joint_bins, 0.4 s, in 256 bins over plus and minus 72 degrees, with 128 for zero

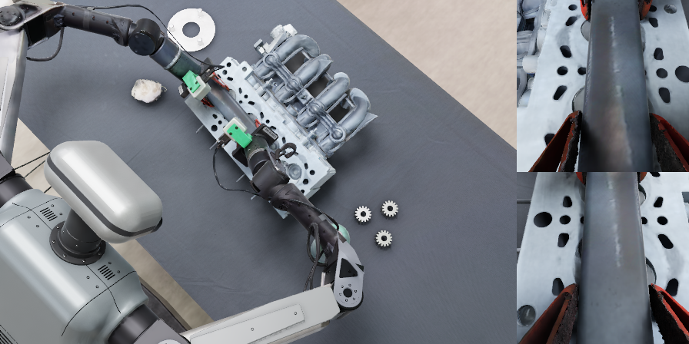R joints 25 149 -64 -46 -48 5, 472 8 146, 40 64 -66, 90 -12 42, 50. L joints -26 132 -77 -11 34 66, 489 136 146, 21 -74 -64, -90 11 -42, 50. Camera 153 -307 1424, 20 18 -96, 69 -73 1

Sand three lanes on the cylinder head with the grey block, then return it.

127 122 130 130 131 124 23 128 132 130 137 127 118 20
